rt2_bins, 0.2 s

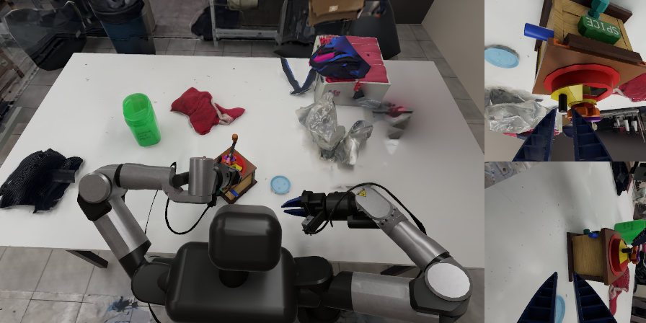R 271 -167 157, 17 79 -59, 46 46 76, 18. L 392 37 198, 60 -22 -77, 35 94 0, 19. Camera -130 -32 1051, 55 3 -83, 5 -100 0

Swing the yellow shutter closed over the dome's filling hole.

0 128 128 128 128 128 128 211 131 126 126 127 127 129 208
